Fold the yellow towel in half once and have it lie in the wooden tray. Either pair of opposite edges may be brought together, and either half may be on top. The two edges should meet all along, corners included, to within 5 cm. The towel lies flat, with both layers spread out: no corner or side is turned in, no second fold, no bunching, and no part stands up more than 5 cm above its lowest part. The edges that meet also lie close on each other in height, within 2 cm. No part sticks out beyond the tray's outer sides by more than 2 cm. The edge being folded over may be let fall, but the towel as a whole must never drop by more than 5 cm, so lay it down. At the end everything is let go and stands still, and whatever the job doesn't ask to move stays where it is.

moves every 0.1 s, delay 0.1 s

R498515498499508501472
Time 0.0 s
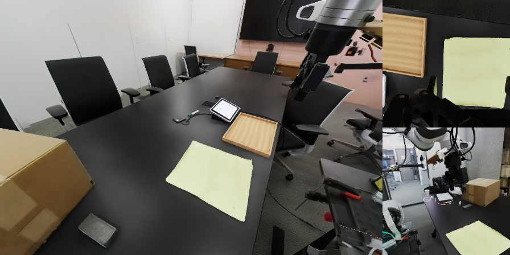C535 R579538352502599516458516410083e672443273

R495529496499516501472
R493543495499522502475
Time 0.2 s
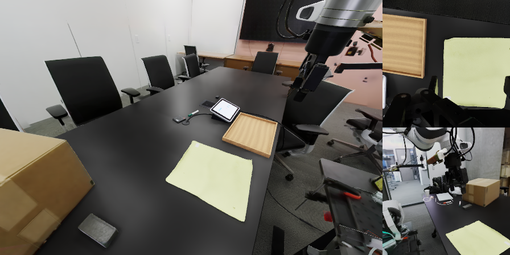C535 R579539352503599516456515412076e671443273

R490550495499525503484
R490553496498527504492
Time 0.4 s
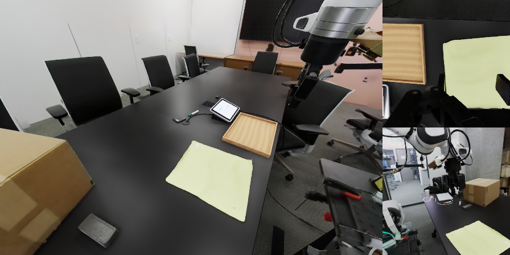C535 R578545351504599515447515417059e669442275

R490552496498528504500
R490551497498529504500
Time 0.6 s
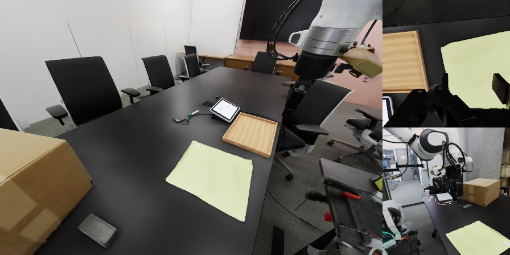C535 R577552350505599514436514424055e665442277

R490550496499529504500
R489550496499528504500
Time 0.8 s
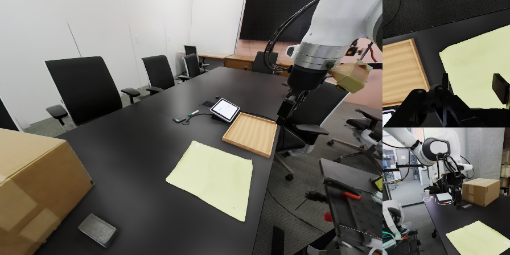C535 R576560349506599512426512434055e660442280

R489551496498528504500
R490551496498528504500
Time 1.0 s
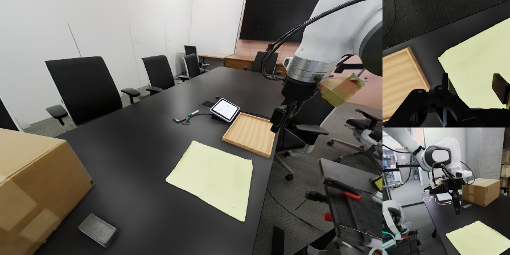C535 R575567348506599511418511444055e656442283

R490551496498529504500
R490551496498529504500
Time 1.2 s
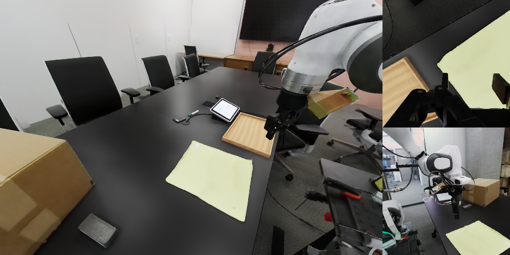C535 R573574347506599509411509456055e651443286

R489552496498529504500
R489552496498528504500
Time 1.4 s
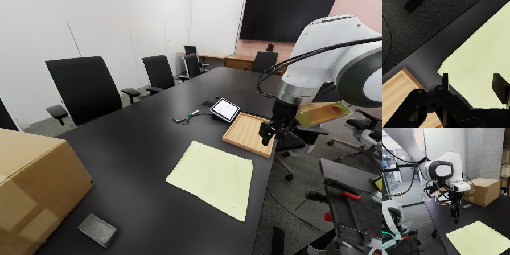C535 R572581346506600507405508469055e646444290

R490552496498528504500
R490552496498528504500
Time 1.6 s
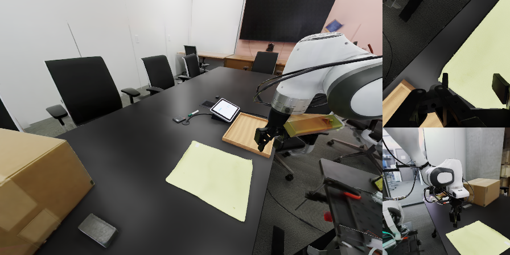C535 R571591345505600505401506485055e640446295

R489551496499529504500
R488551496499529503500
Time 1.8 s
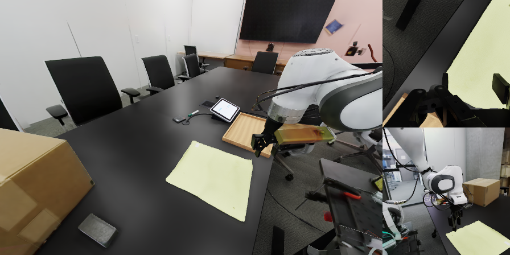C535 R570596344504600504400505495055e637448298

R487551497499528503500
R486552498499528503500
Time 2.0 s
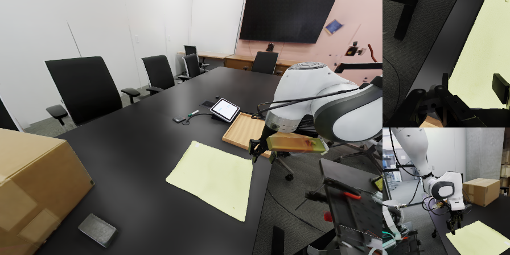C535 R570603343503600502400503509055e632450302

R486552500499528503500
R487553501499524503500
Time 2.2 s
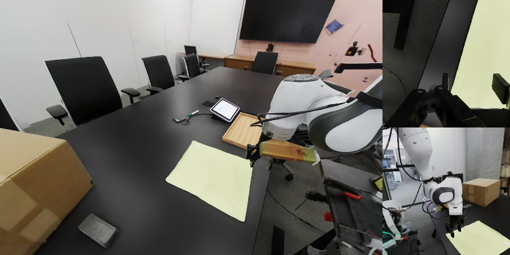C535 R568610342502600501403502522055e626454305

R489553502499520502500
R490547503500515502500
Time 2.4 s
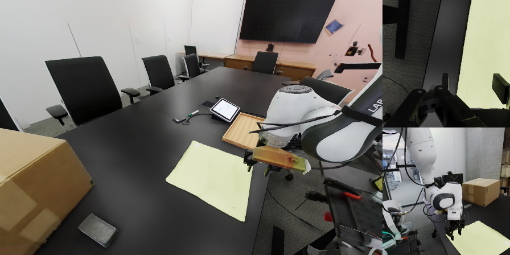C535 R567618341501600500406501534055e621458308

R492541504500510501500
R493535505501506501500
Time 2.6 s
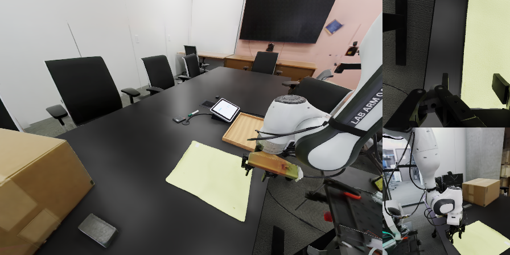C535 R567624340501600499408501540055e616462311

R493529506501504501500
R494524506501503501500
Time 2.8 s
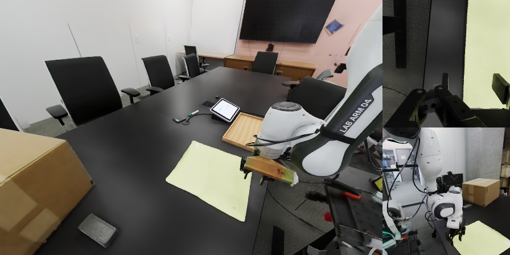C535 R567629340501600499409501542055e613466313

R495520506
R495516505
